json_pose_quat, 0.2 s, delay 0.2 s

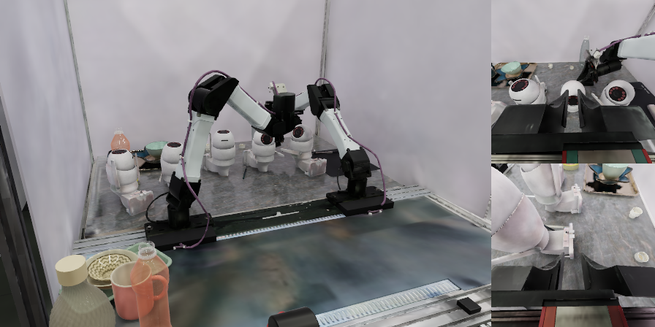R 460 -140 72, -8 95 -31, 100 8 1, 35. L 289 -93 235, 100 -6 1, -6 -100 2, 18. Camera -951 423 584, 88 -30 -37, -32 -95 0
{"right": {"position": [0.460, -0.140, 0.072], "rotation": [0.428, -0.546, -0.599, -0.400], "gripper": 0.035}, "left": {"position": [0.289, -0.093, 0.235], "rotation": [0.025, 0.705, -0.014, 0.709], "gripper": 0.018}}

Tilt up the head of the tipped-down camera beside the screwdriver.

{"right": {"position": [0.456, -0.131, 0.055], "rotation": [0.432, -0.547, -0.597, -0.397], "gripper": 0.036}, "left": {"position": [0.329, -0.105, 0.213], "rotation": [0.021, 0.710, -0.042, 0.703]}}
